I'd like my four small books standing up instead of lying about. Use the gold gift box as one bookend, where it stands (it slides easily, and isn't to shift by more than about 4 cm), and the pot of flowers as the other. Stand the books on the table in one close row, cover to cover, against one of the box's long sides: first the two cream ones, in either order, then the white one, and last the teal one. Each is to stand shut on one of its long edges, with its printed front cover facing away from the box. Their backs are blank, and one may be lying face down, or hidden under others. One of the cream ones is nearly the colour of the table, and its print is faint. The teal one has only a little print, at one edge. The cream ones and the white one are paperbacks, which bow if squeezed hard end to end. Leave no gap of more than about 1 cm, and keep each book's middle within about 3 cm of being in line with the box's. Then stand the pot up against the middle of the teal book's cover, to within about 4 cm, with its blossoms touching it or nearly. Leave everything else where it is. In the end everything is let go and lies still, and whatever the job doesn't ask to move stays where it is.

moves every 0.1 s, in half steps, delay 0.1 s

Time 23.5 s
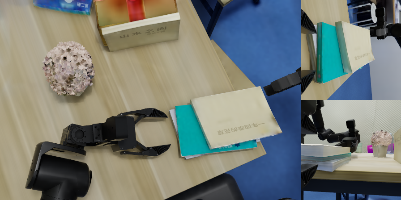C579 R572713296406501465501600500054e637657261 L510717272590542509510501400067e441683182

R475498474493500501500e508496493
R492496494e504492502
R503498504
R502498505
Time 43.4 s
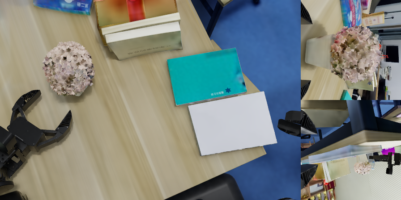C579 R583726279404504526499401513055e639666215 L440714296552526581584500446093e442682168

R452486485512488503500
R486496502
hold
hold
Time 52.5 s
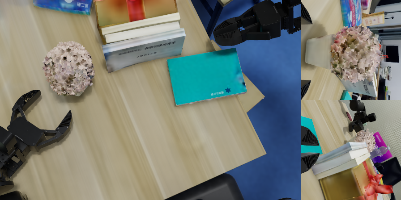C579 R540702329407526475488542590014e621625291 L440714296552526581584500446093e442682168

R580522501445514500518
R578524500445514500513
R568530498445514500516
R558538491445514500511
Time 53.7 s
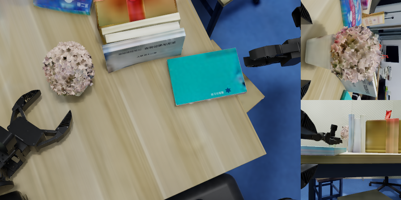C579 R561723321401501486501600501054e611650288 L440714296552526581584500446093e442682168

R463494498e509492500
R488494501e509502495
R505498504
hold
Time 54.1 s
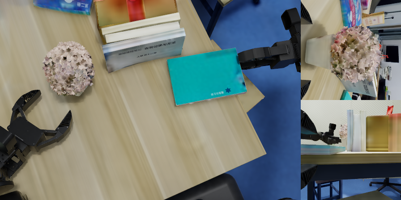C579 R555723321401500486500600500055e611649289 L440714296552526581584500446093e442682168

R503502499
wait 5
R492500498500500500493 L511504514
R483500498500500500493 L519510529500502500500
R478498500501500503487 L524512536500504500500
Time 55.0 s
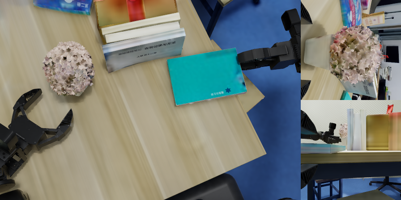C579 R554724320401501486501600500052e611649289 L441714297552526581584500446093e443683170

R476496499501500503490 L524512536
R475498497499500502486 L524510536502504501500
R474496498499500502490 L524512536
R484496501502500501460 L514506522500504500465
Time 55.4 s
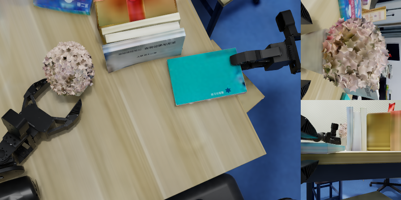C579 R550724319401500486500600500038e611648289 L446717305554526580583500444093e444684176

R490496502502500501464 L505502507500502500465
R496496503500500500475 L497500501500500500469
R499502502500500500481 L498500499500500500483
R499502502500500500481 L500500500500500500490
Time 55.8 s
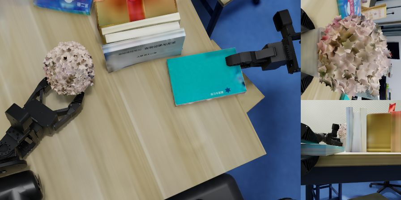C579 R549723319401500486500600500020e611648289 L447717307555526579582500443068e444685179

R499502502500500500481 L500500500500500500490
L500500500500500500490
hold
hold
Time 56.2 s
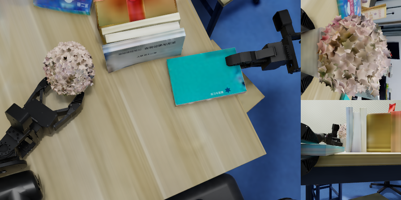C579 R549723319401499486499600500020e611647289 L447717307555526579582500443068e444685179

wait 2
R499482497511500501490 L499492497
R500464496521500503490 L500482496
R499440493534500508490 L505478489
R494422490545500513490 L510478485502498501490
R483424494548500515490 L519488474500496500490
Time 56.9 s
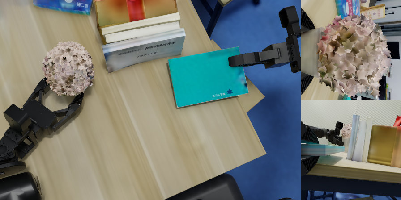C579 R550717318401501486498598520020e619640288 L448715305555526580582500443068e444684176

R476440495547498514490 L526492466500494500490
R473452496547498514490 L529498463501494498490
R474458498548500512490 L527498462501496498490
R475462497548500512490 L530496466500494500490
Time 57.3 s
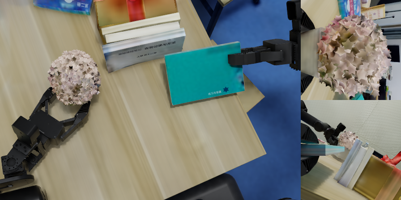C579 R546706317401499485491584553020e628635285 L452714299551526582585500447068e447684168

R478462496548498512490 L531494468502494501490
R478464496548498512490 L536496471503494499490
R477464498548500512490 L535496475501494498490
R471472499548500512490 L537496478500494500490
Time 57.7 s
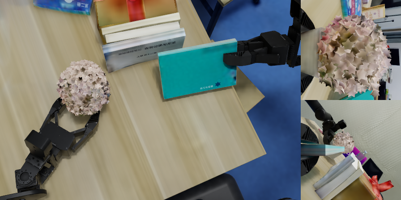C579 R541700317401497483485560579020e629635283 L458714293547526584587500451068e451684159

R468476502548498512490 L538496481502492501490
R455488509548498510490 L545496482501494498490
R448496515548500510490 L545496484501494498490
R442506518547498509490 L546494489500492500490
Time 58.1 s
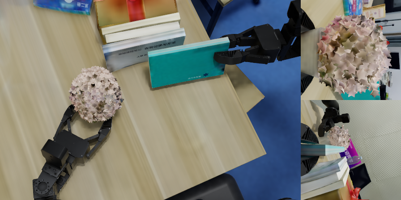C579 R534696318402496482482527595020e625640285 L465714290543526586590500456068e457683153

R440512522545498509490 L547496490501492498490
R450518525530500506490 L549494491503494499490
R461524521514500503490 L547496490503494499490
R477526515 L547494490501492498490
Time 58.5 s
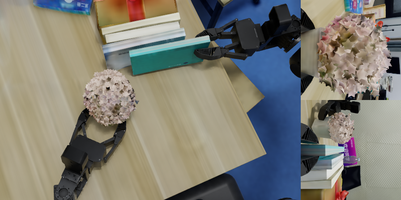C579 R523699322402496480480501598020e613648288 L474715288538526589592500461068e463683149

R485522508 L547494490501492498490
R496514505 L530494493
R497504501 L512494497
L500492500
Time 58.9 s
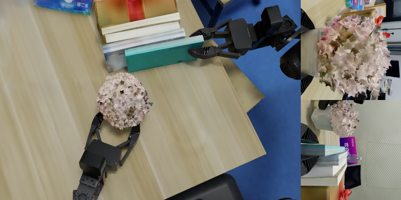C579 R521703324402496480480500598020e608653288 L481715286534526590593499464068e468683146

L500492500
L499494502
L499494502
L499494502
L500496500
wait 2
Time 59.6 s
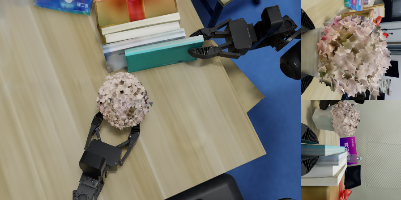C579 R521703324402496480480500598020e608653288 L481714286534526590594500465068e469683146

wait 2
R500500500500500500514 L510500507499498502490
R500498500500500500511 L520500514500496500490
R522496504500500500510 L531498519501496498490
R543496508 L528500520500494500490e496506513
R557498515 L529502519e489506513
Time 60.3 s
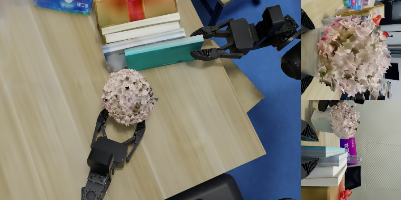C579 R523702324402496480480500598029e609653287 L484714289531526592595500468068e471684147

R556500514 L531500518500498500490
R535498510500502500487 L529500519500496500490
R513498506500502500487 L530502517500494500490
R502498501499500502480 L527502518e490506515
